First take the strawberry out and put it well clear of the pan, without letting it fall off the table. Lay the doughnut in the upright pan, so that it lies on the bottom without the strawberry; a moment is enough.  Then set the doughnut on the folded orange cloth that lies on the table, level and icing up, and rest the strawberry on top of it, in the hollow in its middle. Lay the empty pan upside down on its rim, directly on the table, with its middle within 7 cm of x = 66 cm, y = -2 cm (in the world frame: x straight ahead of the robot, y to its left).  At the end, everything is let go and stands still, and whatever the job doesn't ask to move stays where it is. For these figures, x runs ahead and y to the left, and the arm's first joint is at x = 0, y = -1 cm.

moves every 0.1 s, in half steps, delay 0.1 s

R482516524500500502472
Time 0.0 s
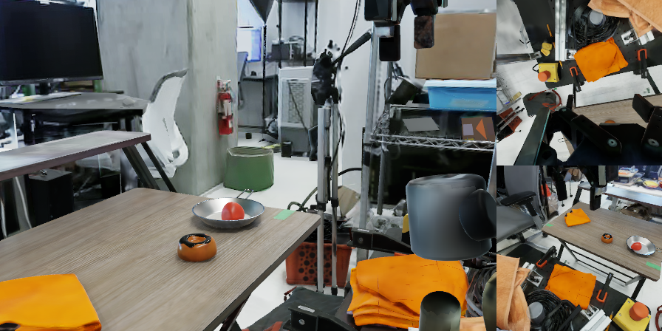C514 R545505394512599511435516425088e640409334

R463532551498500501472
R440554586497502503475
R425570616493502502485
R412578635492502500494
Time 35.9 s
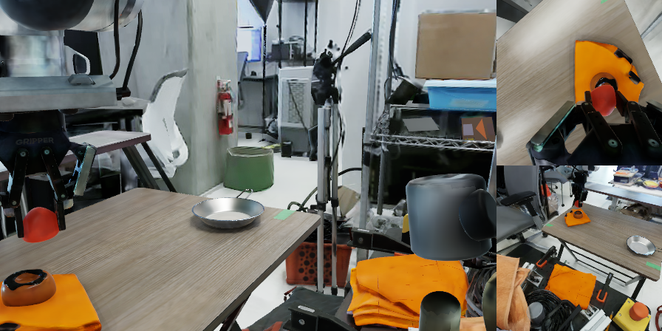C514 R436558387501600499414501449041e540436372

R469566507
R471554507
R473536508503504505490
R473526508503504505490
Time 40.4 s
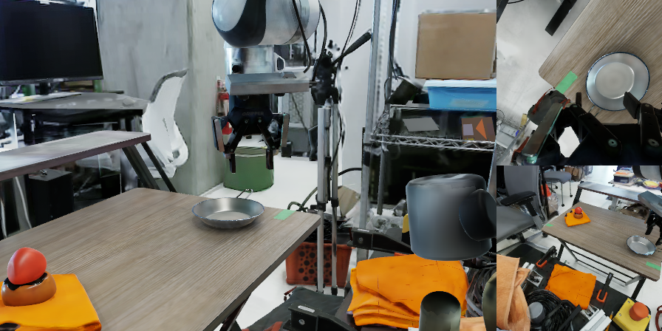C514 R503558473503600501404503473067e564424399

R491510502497496505500
R488510499497496503500
R488510499
R488510499
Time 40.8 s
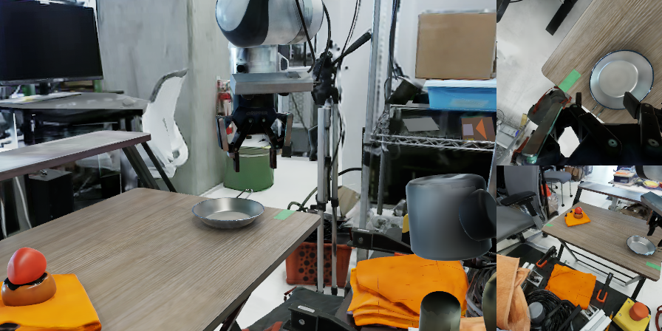C514 R503558473502600501404503473067e565425399

R489510502
R491508502
R493506504
R495504505
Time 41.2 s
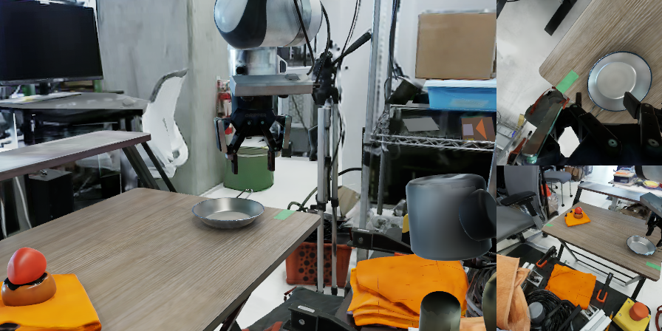C514 R502559472501600500404501471067e564425400

R497500503
hold
hold
hold
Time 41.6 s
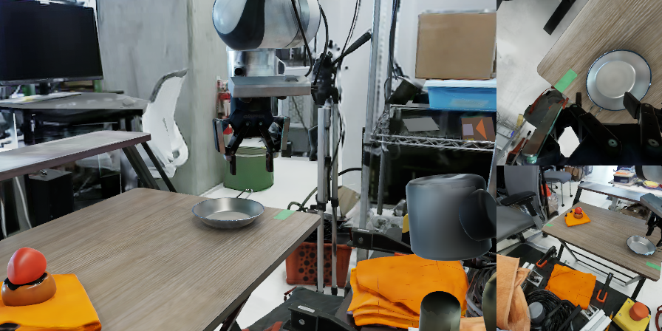C514 R501559473501600500404501472067e564426400

hold
hold
hold
R510526500500500500480
R519554505500500500480
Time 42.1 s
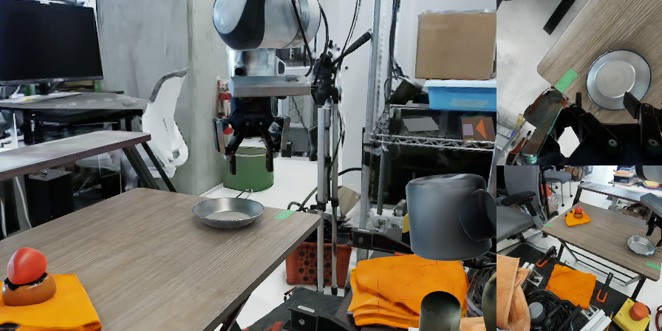C514 R501559473501600500404501472063e564427401

R521572505500500500483
R522582503500500500492
R515574499
R507562498
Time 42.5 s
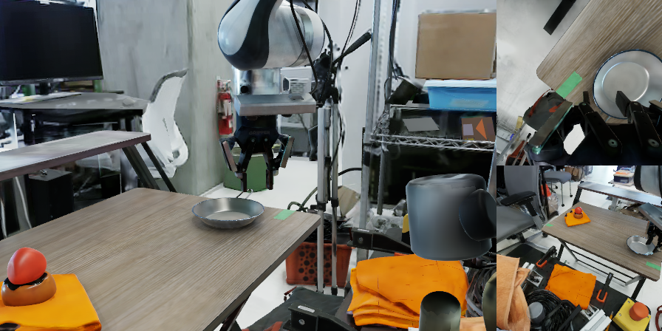C514 R504570474502600499404501472046e562430404

R500546498
R498536500
R495530503
R495526503
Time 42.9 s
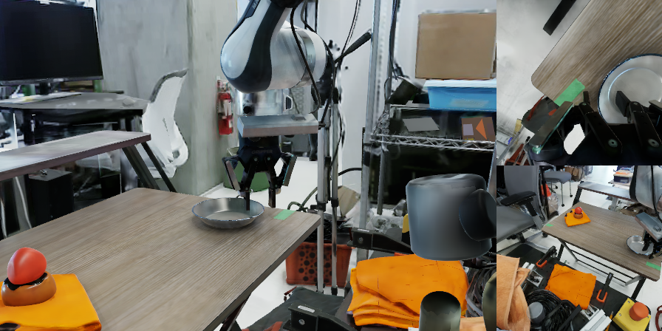C514 R505577473502600499404501472046e560434406

R497518505
R497512505
R497506505
R497502503
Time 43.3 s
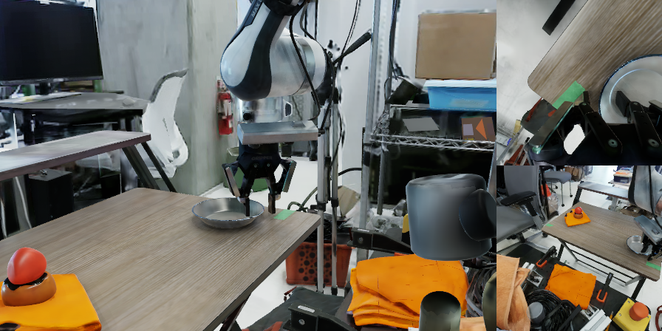C514 R505579473502600499404501472046e560435406

R497502503
R497502503
hold
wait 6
R500498498500500500460
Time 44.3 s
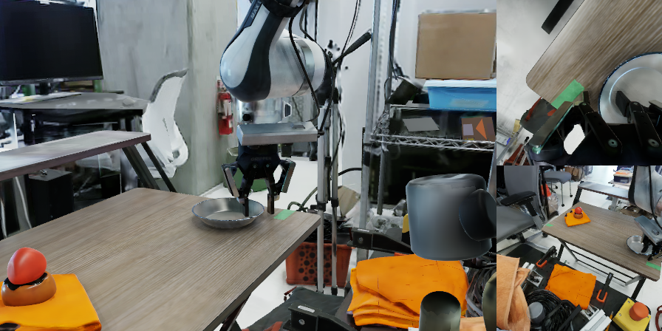C514 R504579474501600500404501471046e559436407

R500500498500500500460
R500500498500500500460
R500500498500500500467
R502500499500500500477
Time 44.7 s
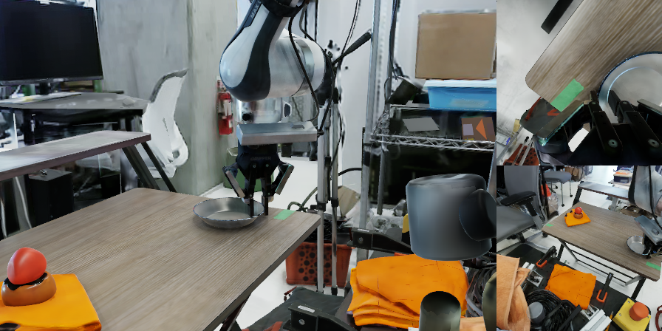C514 R504579474501600500404501471023e559436407

R505502497500500500478
R505502495498500500478
R505502495498500500478
R505502495
R505502495
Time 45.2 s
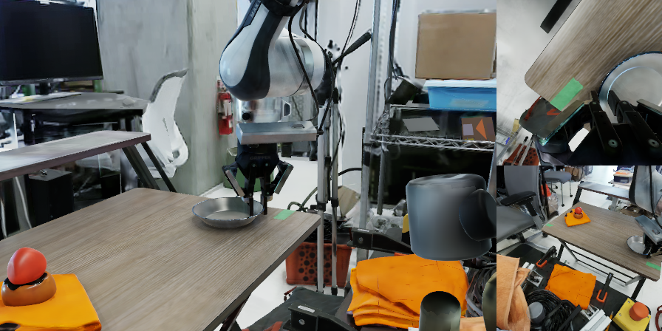C514 R504579474500600500404500471022e560435407

R505502495
R505502495
R500476492
R495450486
R480414472506498491490
R465384457514496485490
R457368446525494473482
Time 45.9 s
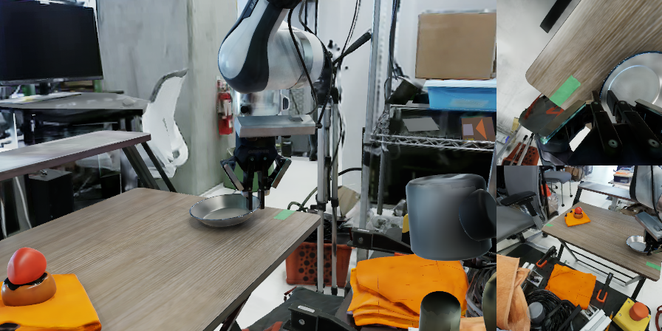C514 R501572473501600502405502470015e559432402

R455364438534492463485
R459376439539490458489
R464392446542490455493
R469420458542488455495
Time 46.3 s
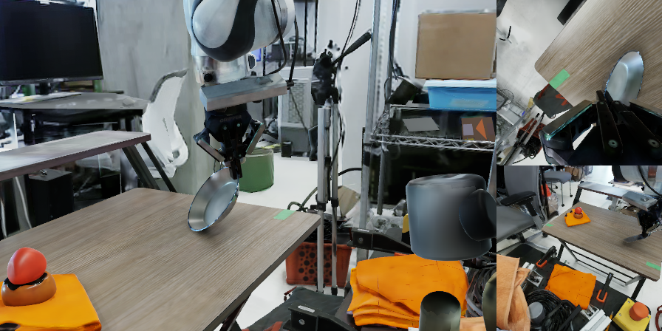C514 R493555463519597518410524464004e556426389

R466438471541484457500
R459450482543482459500
R453458491543478459500
R446466493542474461497
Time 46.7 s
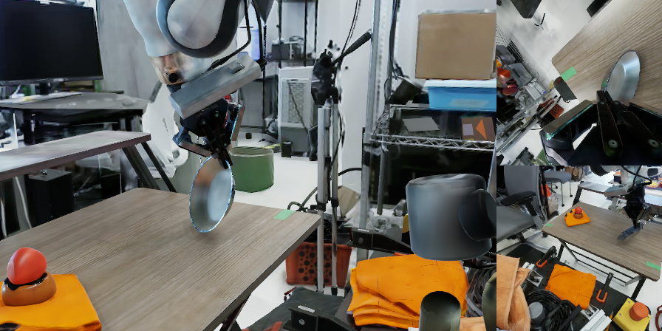C514 R489549454535586537423549460004e550426378

R442472492542472461496
R440474494542470463497
R440474494543468465496
R438476493543464467496
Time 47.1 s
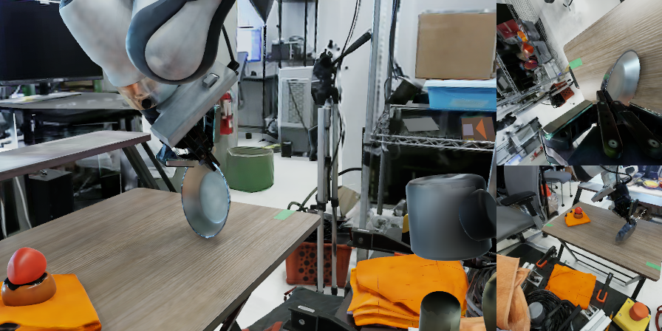C514 R484550450543571556442569457004e543432371

R438478491542462469496
R441486490540462471497
R441492488540460473497
R440500485539458474497
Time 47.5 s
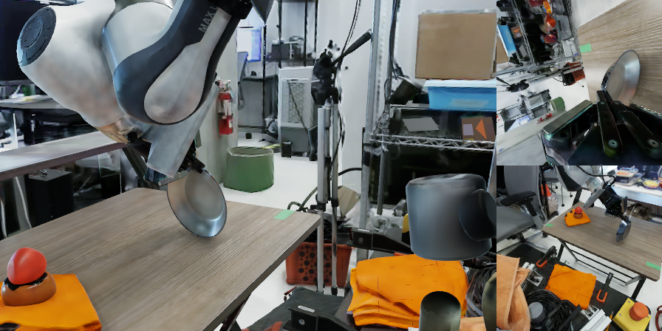C514 R478549446540553575465584459004e538438363

R440506485539458476497
R440512483538456478497
R441516482538456480497
R447516483535460484497
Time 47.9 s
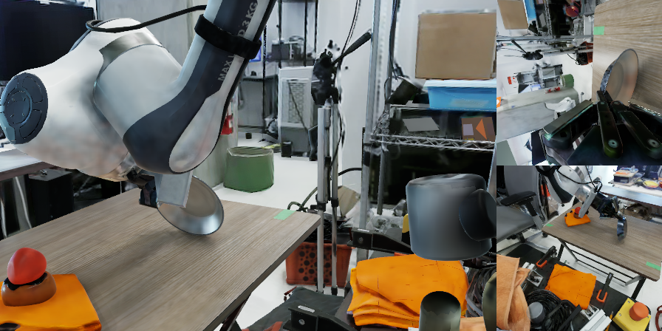C514 R471552442528535589488594467004e534444355

R453514482530464487497
R463506491522476495497
R470500495512486503497
R473496500506492508497
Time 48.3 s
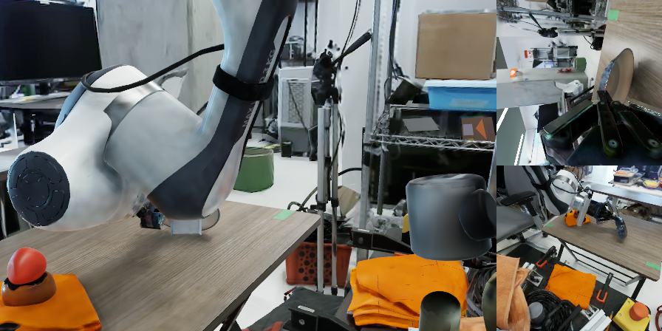C514 R469554440518523596500597477004e532449350

R475496500504494509497
R475494500504494509497
R475494500504494509497
R477494501502494509497
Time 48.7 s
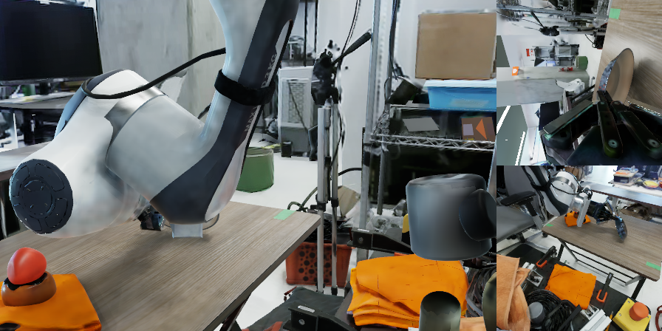C514 R468554440517522596499597477004e532450349

R480494499502496507497
R484494498
R490494500
R494494501
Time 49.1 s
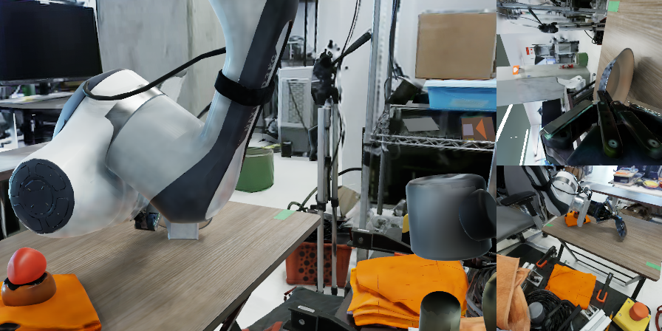C514 R466554440515523596497597478004e532450349

R498494501
R501494502
R503494503
R503494503
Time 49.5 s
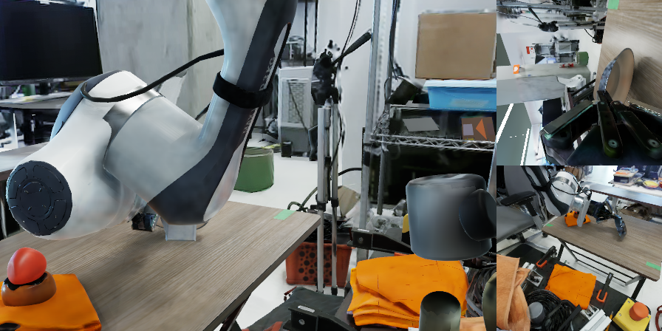C514 R465554440514522596496597478004e532451349

R502494500
R502496500
R502496499
R502496499
R502496499
R502496499
R501496494500500498540
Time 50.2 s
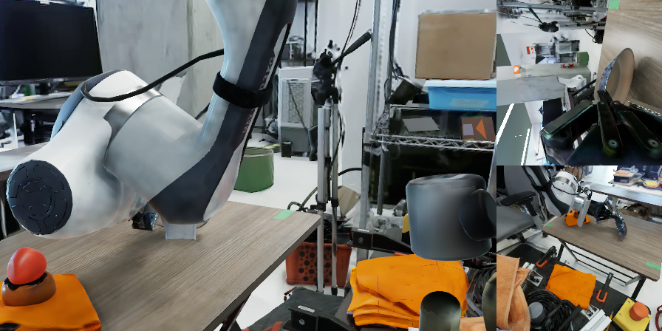C514 R465554440514522596496598478004e532451348

R501496488500500498540
R500508482499500498539
R499520479496500499530
R502536476492502500521
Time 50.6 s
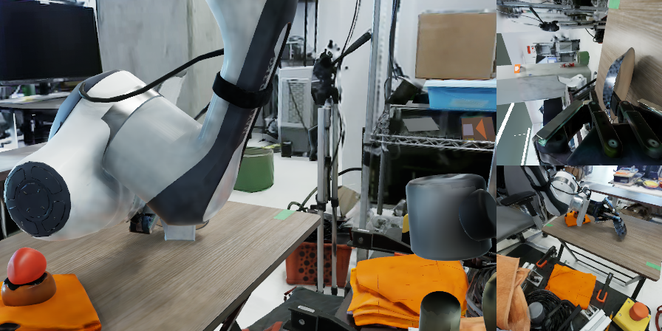C514 R465554439514522597497598478033e532451348

R502550476487502501512
R502562476483504502500
R502572476479504503500
R498572481474504504500
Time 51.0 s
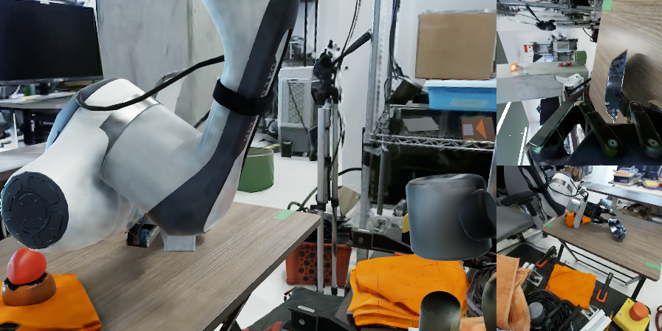C514 R465559435513525596497597475045e531452348

R497570485472504506500
R498564489472504506500
R498558489470504505500
R497550485464504506500
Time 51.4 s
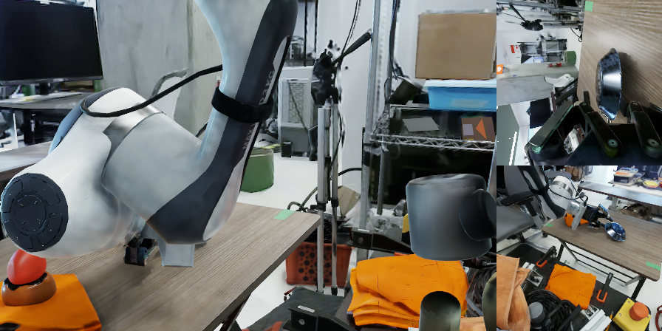C514 R464566433513534593495594466045e531452350

R497542479458502504500
R497528468452502505500
R498516458447502506500
R503504447443502507500
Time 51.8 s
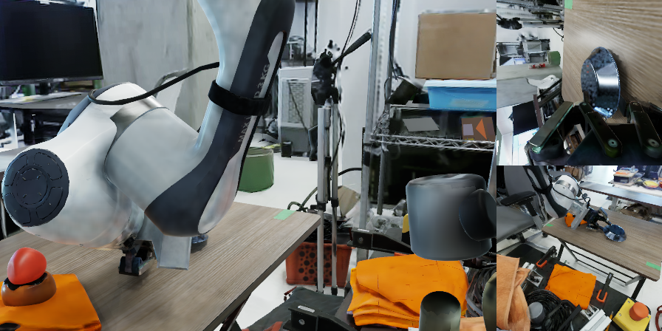C514 R462572431512550586493587451045e532450355

R505496437441502506500
R508484434441502506500
R510474432443502507500
R511456439440500508500
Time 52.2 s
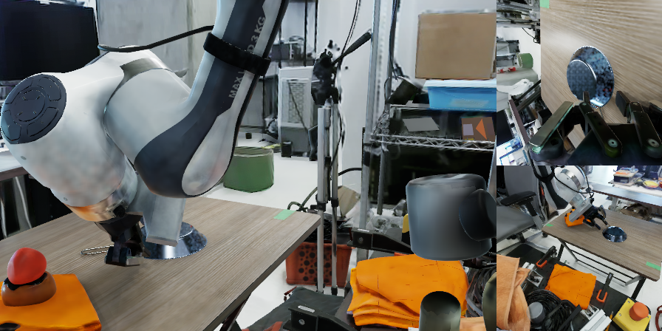C514 R461571424511570571490572431045e536441362

R513440446440500508500
R514420460442498509500
R516404469446498510500
R516404475453498509500
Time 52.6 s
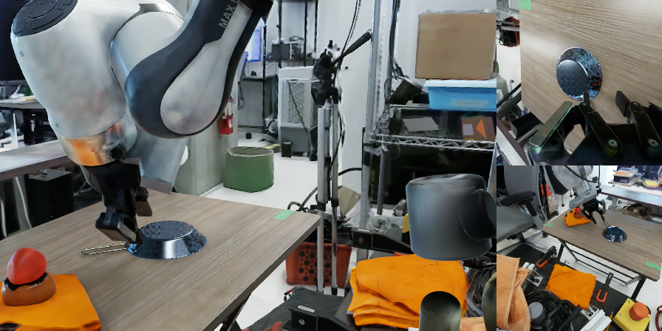C514 R460562420510586550487551415045e543431369

R516410477459498509500
R514440477471498507500
R514468477483498504500
R514490477489498502500
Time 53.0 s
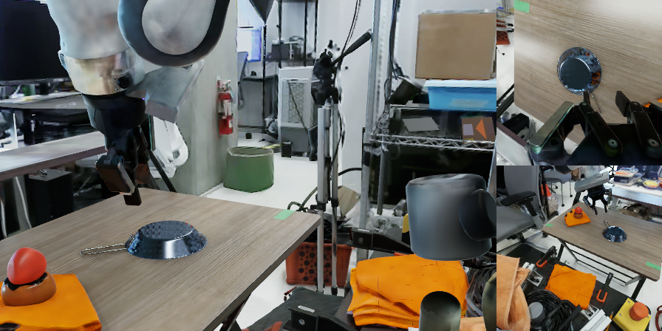C514 R461551420507592538486538409045e551424374

R512500476491498502500
R511500480491498502500
R508496485493498502500
R504494491495500503500
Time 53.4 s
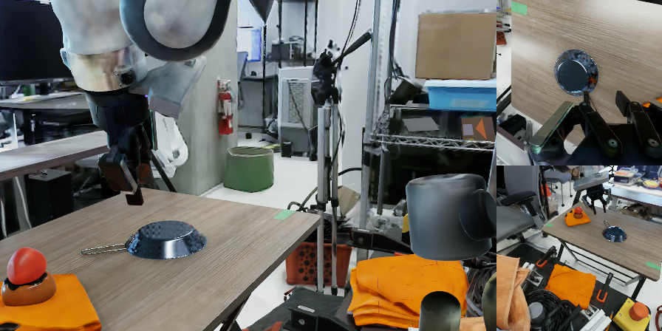C514 R462552417507593536486536408045e552423374

R503492495
R503494497
hold
hold
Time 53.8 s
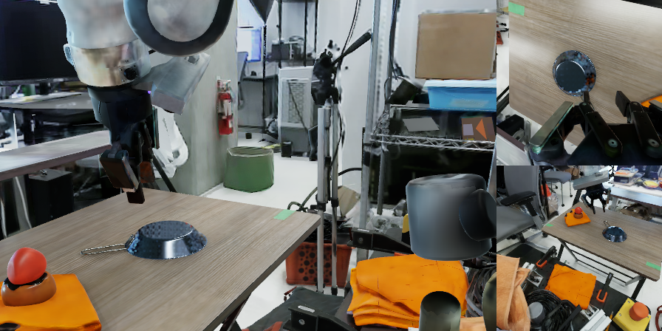C514 R462550417506594534486535407045e553422374

hold
hold
hold
R498502501
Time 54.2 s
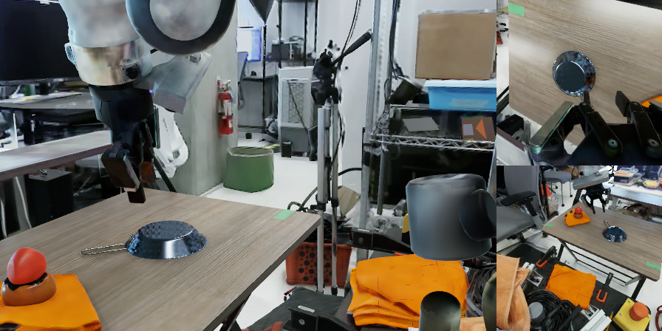C514 R462550417506594534486535407045e553421374

R498502501
R498502501
R498502501
R498502501
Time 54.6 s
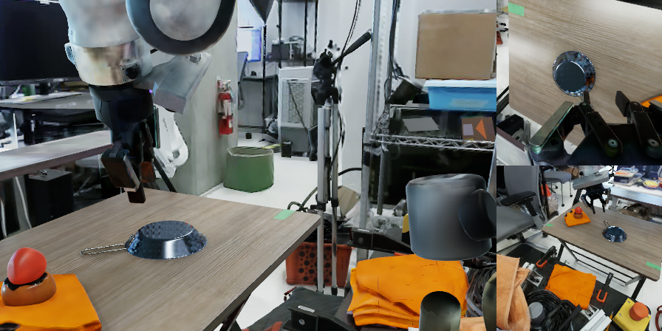C514 R462550417506594534486535407045e553421374

R498502501
R498502501
R498502501
R498502501
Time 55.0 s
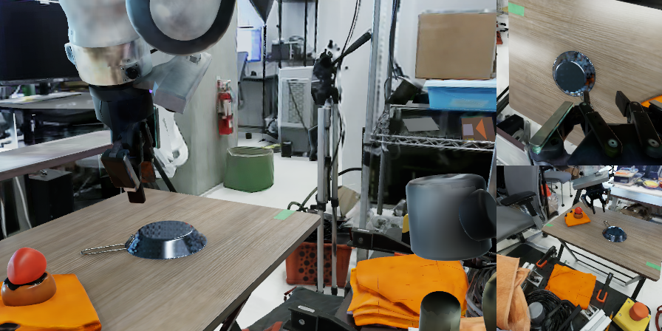C514 R462550417506594534486535407045e553421374

R498502501
R498502501
R498502501
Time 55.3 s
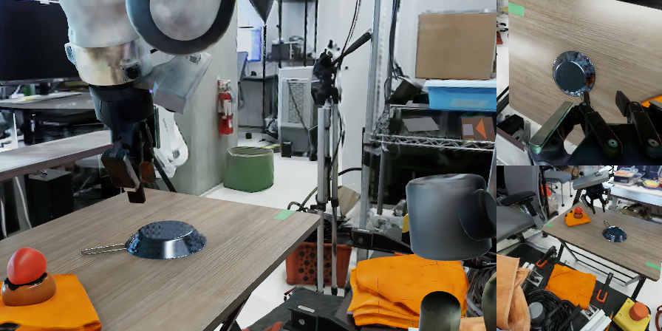C514 R462550417506594534486535407045e553421374

R498502501
R498502501
R498502501
done
